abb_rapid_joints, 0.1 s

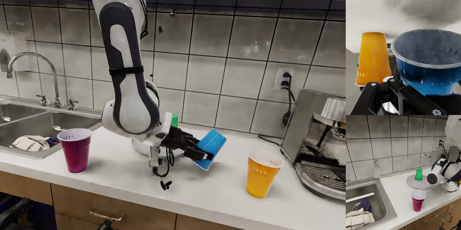R joints -4 32 -10 -132 -116 122 164, 509 -304 207, 33 -88 -34, 94 35 -1, 77. Camera -15 -265 476, 94 16 -29, 20 -98 9
MoveAbsJ [-3.8,32.3,-10.1,-131.6,-116.3,122.1,164.4], vmax, fine, tool0;
g_MoveTo 76.5;

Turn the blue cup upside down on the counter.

MoveAbsJ [-6.8,35.2,-6.5,-130.0,-116.5,119.3,165.4], vmax, fine, tool0;
